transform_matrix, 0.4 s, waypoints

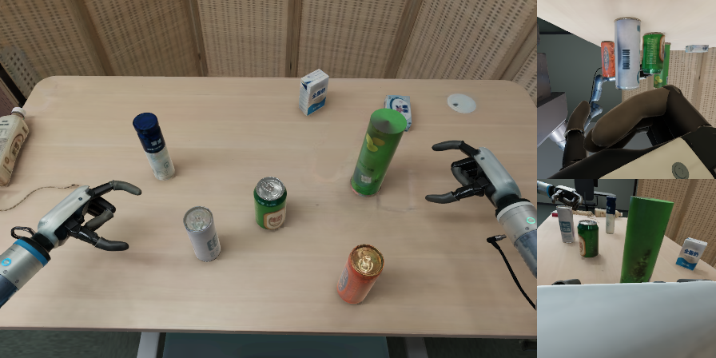R 442 -304 127, 29 94 -20, 96 -26 13, 104, tips -23 66 135, -33 160 136, -38 86 86, -49 82 73, -63 83 57. L 318 258 130, 2 -99 -11, 100 2 0, 95, tips -1 69 137, 7 157 140, 18 81 83, 34 79 73, 50 85 61. Camera 2 0 704, 58 2 -81, 3 -100 0
right matrix: -0.068 0.956 0.285 0.442 0.224 -0.264 0.938 -0.304 0.972 0.127 -0.197 0.127; gripper: 0.104; thumb: -0.023 0.066 0.135; index: -0.033 0.160 0.136; middle: -0.038 0.086 0.086; ring: -0.049 0.082 0.073; little: -0.063 0.083 0.057
left matrix: 0.001 1.000 0.023 0.318 0.110 0.022 -0.994 0.258 -0.994 0.003 -0.110 0.130; gripper: 0.095; thumb: -0.001 0.069 0.137; index: 0.007 0.157 0.140; middle: 0.018 0.081 0.083; ring: 0.034 0.079 0.073; little: 0.050 0.085 0.061

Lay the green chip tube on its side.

right matrix: 0.012 0.962 0.272 0.478 0.050 -0.273 0.961 -0.274 0.999 0.002 -0.051 0.118
left matrix: 0.001 1.000 0.022 0.318 0.111 0.022 -0.994 0.258 -0.994 0.003 -0.111 0.130; gripper: 0.102
